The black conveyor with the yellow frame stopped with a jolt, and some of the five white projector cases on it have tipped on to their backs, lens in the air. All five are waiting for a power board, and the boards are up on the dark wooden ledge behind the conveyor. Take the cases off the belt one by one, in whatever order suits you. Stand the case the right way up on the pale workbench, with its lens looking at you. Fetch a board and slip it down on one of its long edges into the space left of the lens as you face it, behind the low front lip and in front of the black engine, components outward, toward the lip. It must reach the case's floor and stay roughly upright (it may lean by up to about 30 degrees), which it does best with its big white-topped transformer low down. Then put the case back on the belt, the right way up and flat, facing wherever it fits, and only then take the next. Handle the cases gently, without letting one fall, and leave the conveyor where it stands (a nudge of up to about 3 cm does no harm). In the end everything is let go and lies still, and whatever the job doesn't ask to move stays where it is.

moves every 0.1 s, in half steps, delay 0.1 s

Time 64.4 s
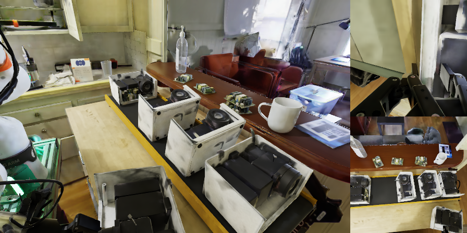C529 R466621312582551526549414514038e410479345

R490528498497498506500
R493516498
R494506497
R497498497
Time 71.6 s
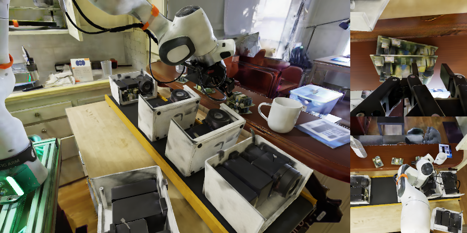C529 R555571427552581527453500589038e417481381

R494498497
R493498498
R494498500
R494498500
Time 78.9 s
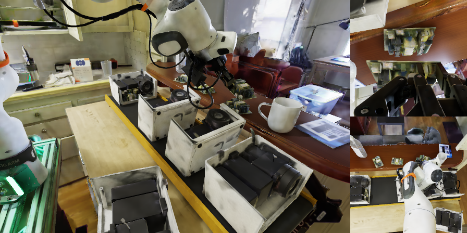C529 R552559419557573538468478592024e410476376

R438448443551522500490
R427442425561528505490
R414434405570534509490
R404436385572538514490
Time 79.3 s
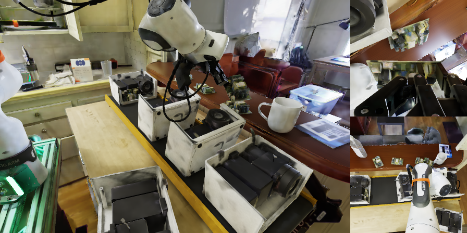C529 R545553409562563547482453587024e399472372

R395440374573540518490
R386452368570542523490
R381462368571544528490
R380468366572546532490
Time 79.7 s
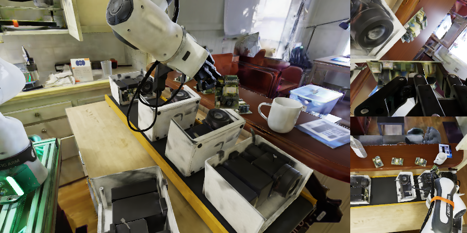C529 R533546388567553552506426567024e384468367

R381470368572546532490
R382470366573544534490
R382470366572542532490
R385472367573542534490
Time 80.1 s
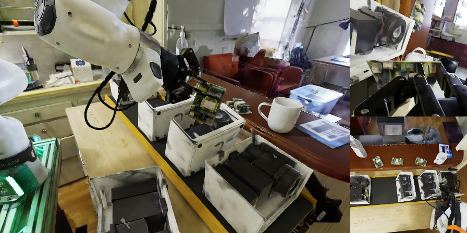C529 R517543366571547552534412533024e368468364

R386474368572542532490
R392480377570540533490
R396486384570540533490
R401498396568540533490
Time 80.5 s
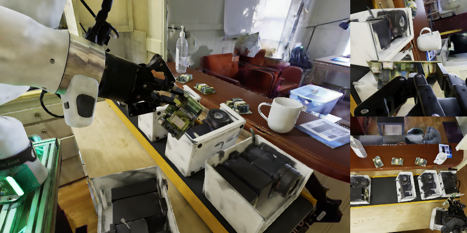C529 R501542344575542551553415492024e356470364

R405508403566542535490
R410522415563542534490
R412530423561542534490
R417540435558544534490
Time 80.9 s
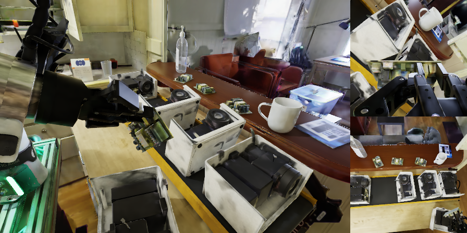C529 R487546328578541547561435455024e350471366

R419548443558546534490
R422560455554548533490
R423568462552550531490
R424574463551554530490
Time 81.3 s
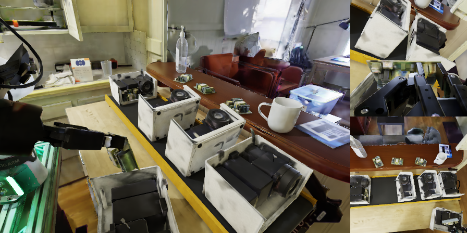C529 R475556320581544540557463426024e348472369

R424578463550556528490
R434578468541550522490
R445578472535544515490
R467562478522530507490
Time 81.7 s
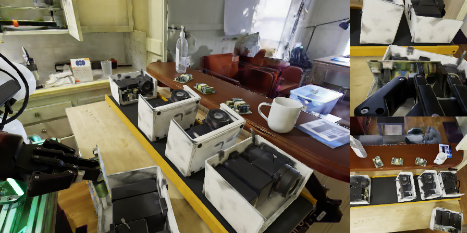C529 R464570316582549531540490409024e347472372

R487550482514520501490
R500530482507512499490
R505516479501508499490
R508504479500506497490
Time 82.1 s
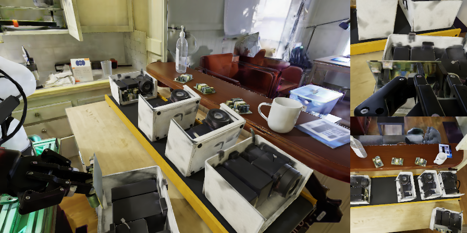C529 R460578316583549528532499405024e348472371

R510498481499506496490
R510494481499506496490
R510494481499504496490
R508496482
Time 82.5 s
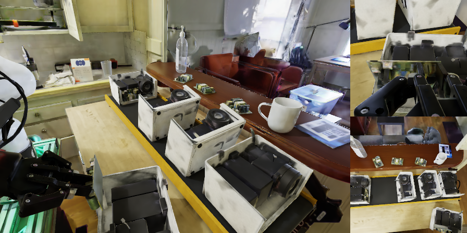C529 R461578315583549527531499405024e349472371

R506496486
R506498492
R504498496
hold
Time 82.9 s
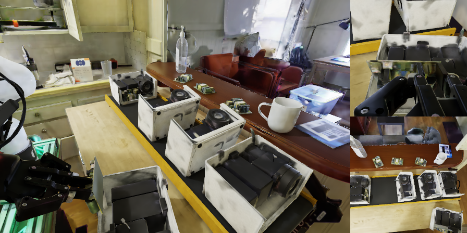C529 R461578313584548525530498405024e350471370

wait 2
R498498504
R498498504
R498498504
R498498504
R498498504
R498498504
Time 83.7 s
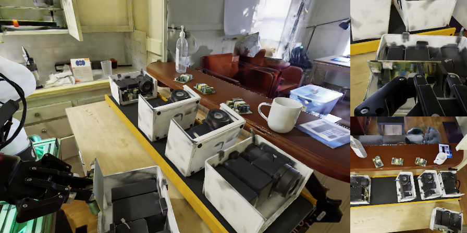C529 R462578313584548526530498405024e351471369

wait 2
R500512500
R501524499500500497490
R503542500
R503556500
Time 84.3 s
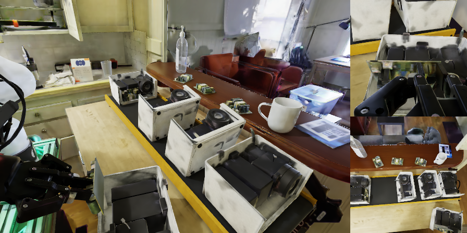C529 R462579313584547526530498405024e352471368

R504570502
R506574500
R511578501
R516578497
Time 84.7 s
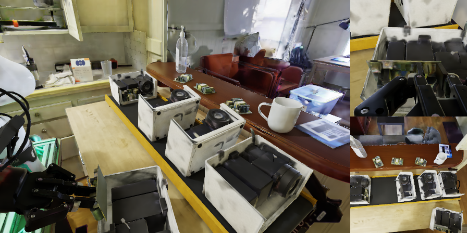C529 R462586314585546526530498405024e358469363

R519578494
R517580492
R515578492
R512574492
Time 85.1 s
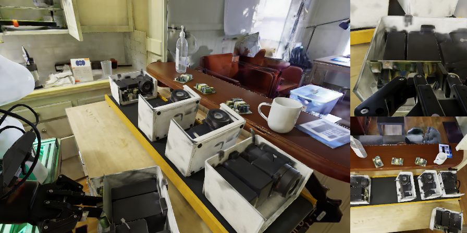C529 R464595315585545526530498405024e370468356

R508566490
R506560492
R505550493
R505540493
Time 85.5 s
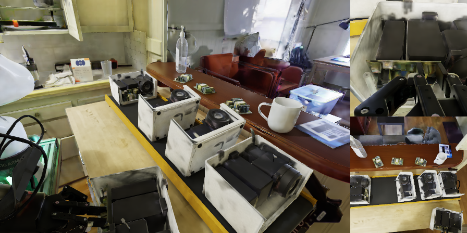C529 R464602315585546526530498405024e380469351

R502530493
R500522494
R500516494
R502512496
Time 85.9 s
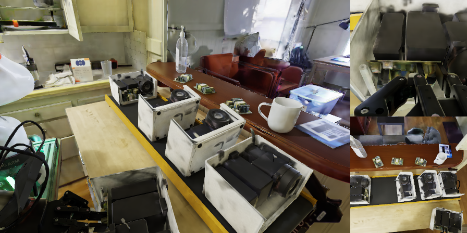C529 R464606314585546526530498405024e386470349

R503510497
R501510499
R501510499
R503508500
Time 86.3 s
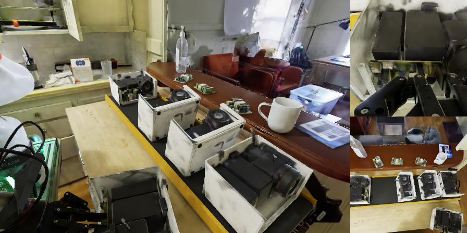C529 R464607314585546526530498405024e387471348

R503506500
R503504500
hold
hold
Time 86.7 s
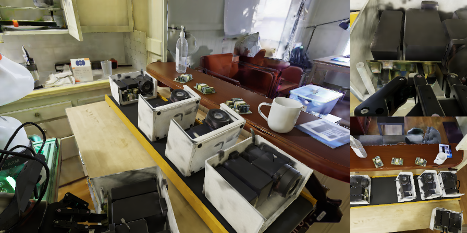C529 R464607314585547526530498405024e387471348

R500504500499500501514
R500504500499500501507
R500504500499500501507
hold
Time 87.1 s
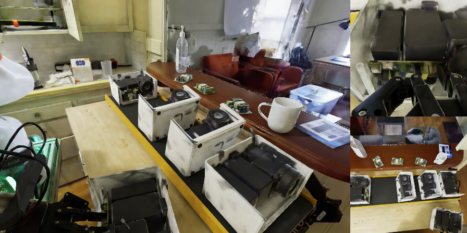C529 R465608314585547526530498405031e388471348

hold
hold
hold
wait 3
R490488498
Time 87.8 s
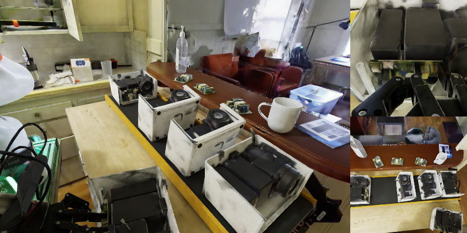C529 R465608314584547526530498405031e388471348

R483480496
R472458493499498501500
R459438491497496503500
R471420491490484509500
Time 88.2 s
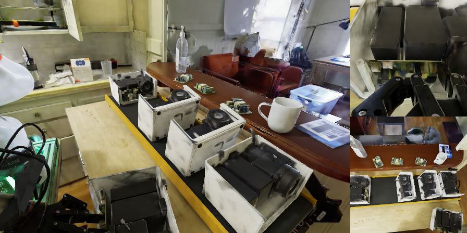C529 R463608313583549526532497405031e386470349

R488408492481474515500
R520406501471458521500
R545410505460446528500
R569422508454438533500
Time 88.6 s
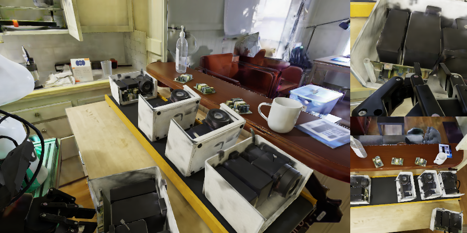C529 R462597311574559532547489412031e373468355

R583438509449434536500
R596452511446430538500
R604464511445428541500
R609472507447424543500
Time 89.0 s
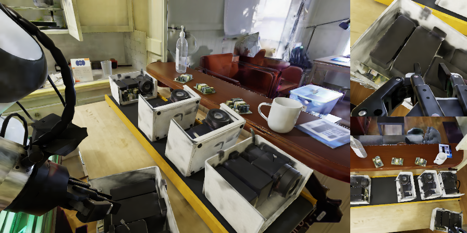C529 R474586312551578535576478439031e371468359

R612480502451422544500
R603492498454420547500
R597500494453420550500
R583512490451424553500
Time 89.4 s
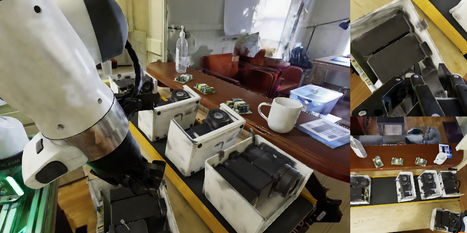C529 R490580315523594525596481481031e383469358

R573520488448426553500
R553538487455440546500
R535552485465454539500
R514556482477474529500
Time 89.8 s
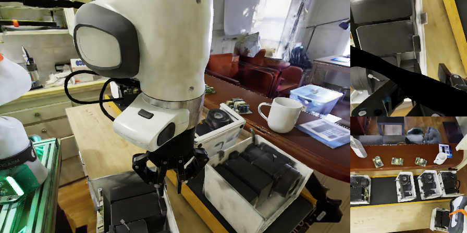C529 R500581316499600506599500517031e397472357

R497554479488488519500
R491534481494496514500
R492516483495498510500
R494504484495498507500
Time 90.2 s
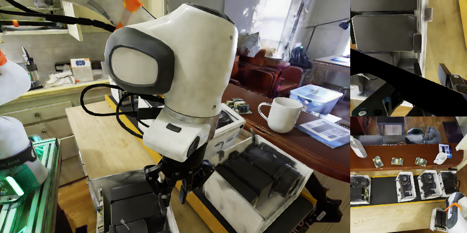C529 R502589315490599498596510527031e406475356

R494500484494498505500
R492502485495498507500
R491502487495500507500
R492502488497500506500
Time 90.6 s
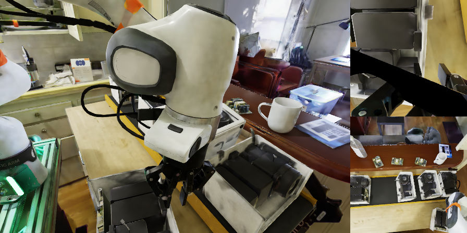C529 R503589315489599497595511528031e406475356

R492502491
R495502494
R496500498
hold
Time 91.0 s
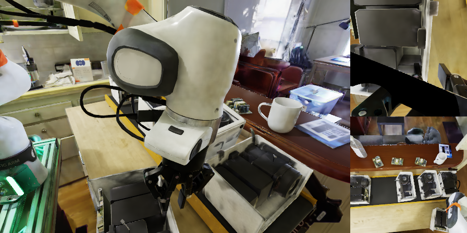C529 R502590313487599496595513528031e407475356

hold
hold
R499520501
R497542500500496500500
R496562498
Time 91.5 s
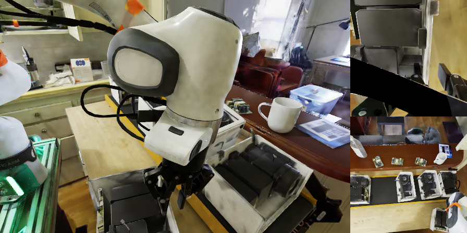C529 R501590313486599496595514528031e408476356

R494576497
R496560498500496497481
R496538498499496496481
R499516499500496494484
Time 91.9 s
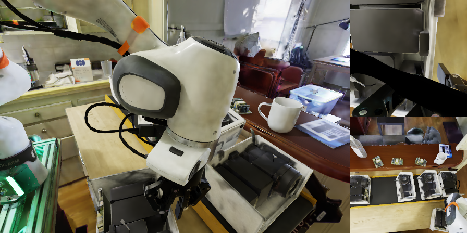C529 R501599313485599496595516528024e411477355

R500504500500496494495
R500500500500496494500
R499500501500496494500
hold
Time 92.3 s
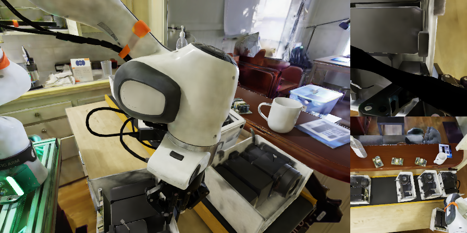C529 R501600313485599496595515528013e412478355

R493500501
R494496503
R494494503
R497494503
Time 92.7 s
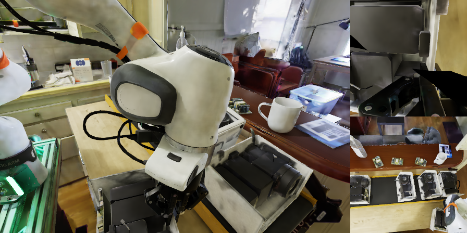C529 R501601313487599496594514530013e411478355

R497508503
R497524500
R496538498
R497546497
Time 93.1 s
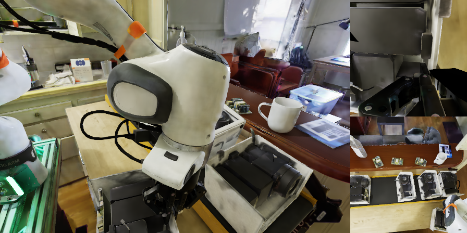C529 R500601313487599496594513530013e411477355

R500546497
R502544496
R503534494
R505524493
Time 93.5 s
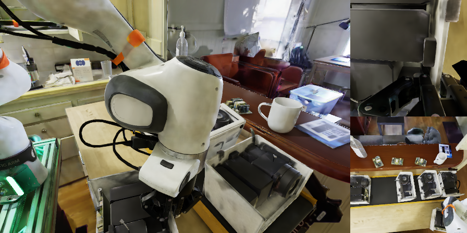C529 R499605313488599495594513530013e411478355

R506518495
R506514495
R506512495
R507510496
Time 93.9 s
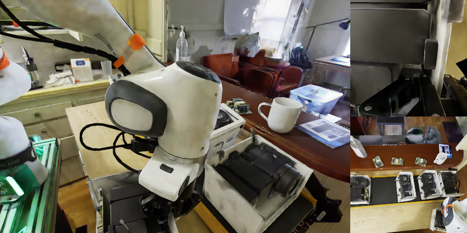C529 R499607313488599495594513530013e412478355

R509506498
R507502499
R507498502
R506496503
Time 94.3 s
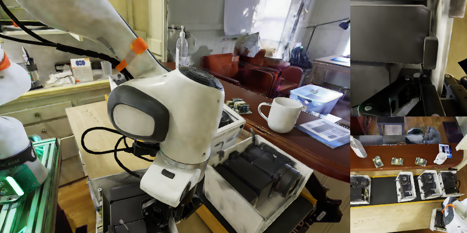C529 R499609312487599496595514530013e414479354

R501494504
R498496504
R497498506
R497498506
R496498504
R496498504
R498498504
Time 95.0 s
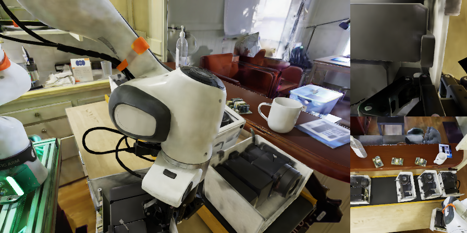C529 R500608312487599496595513530013e414479354

R498498504
R500498503
R499496501
hold
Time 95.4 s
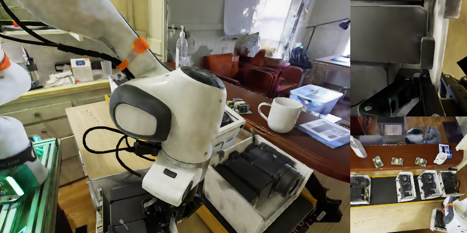C529 R500609313487599496594514530013e414479354

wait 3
R499498499500502500488
R499498499500502500488
R499500499500502500489
R500500500499500499493
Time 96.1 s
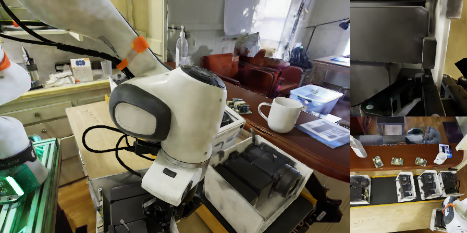C529 R499608313487599496594514530008e414479354

R500500500499500499493
R500500500499500499493
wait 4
R500482500499500501493
R500462500
R498428504497500506493
R495398510497498508493
R485376535497490508493
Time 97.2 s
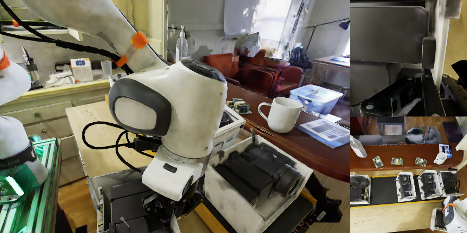C529 R500605314487599496594514530008e412478355

R479370557495480507493
R462368596496468504493
R448368625496458504493
R433368647496450504493
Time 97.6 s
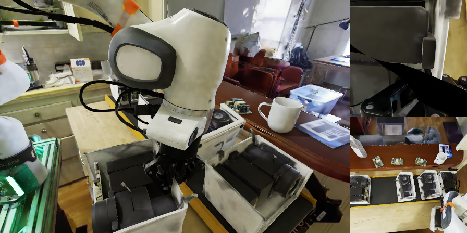C529 R499588324486599495591515538008e402473359

R424368655496446504493
R420370653496444501493
R420372647496444501493
R422380646496442501493
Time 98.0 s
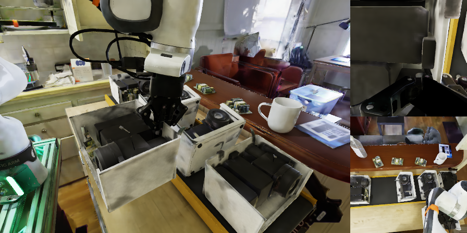C529 R491570349487599492579515560008e385469364

R427388649494440503493
R434400657496438501493
R439410665496436501493
R443422673497432503493
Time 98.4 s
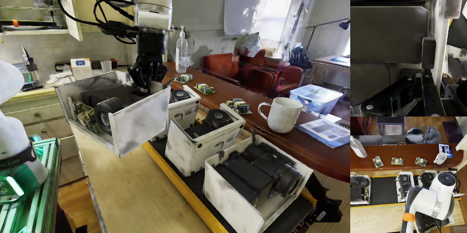C529 R481554375491599487558516580008e370468366

R448428679497430503493
R455436683498428504493
R461442686500426503493
R466450689498422504493
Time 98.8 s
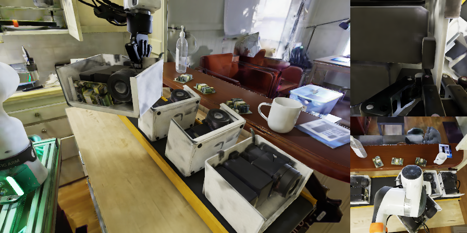C529 R472546403497599484527516595008e364468367

R467456691498420504493
R472462693497418506493
R474468693498418507493
R483480685498424507493
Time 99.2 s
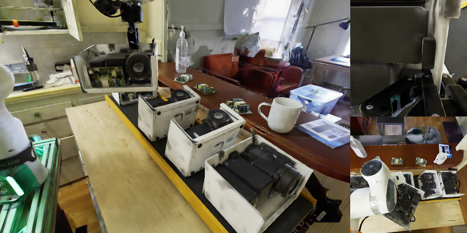C529 R464541432505599484488516598008e366468369

R492488679497430506493
R509508672497442506493
R524526667497452503493
R544550659496466501493
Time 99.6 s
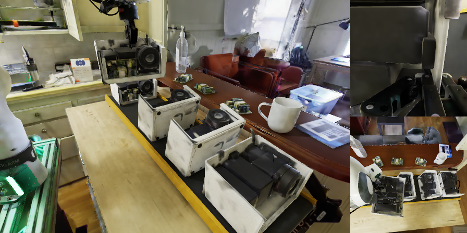C529 R458541457508599486456516589008e375468375

R557568656497478500493
R564582639497488500493
R564590628
R557590602
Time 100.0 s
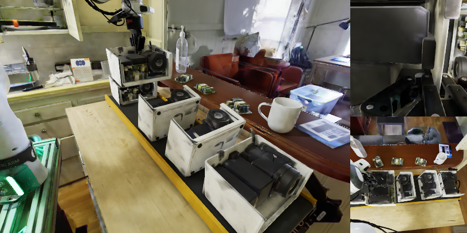C529 R461553477509599486445516582008e389472385

R550588582
R540584556
R534580534
R529580520
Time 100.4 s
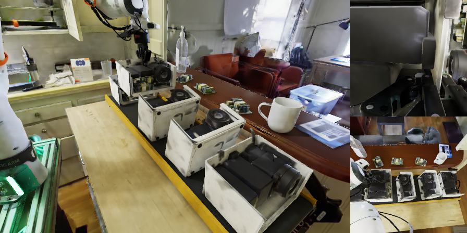C529 R465568487508599486445516582008e401477394

R525580510
R523568501500500497493
R523554496503500497493
R523530496
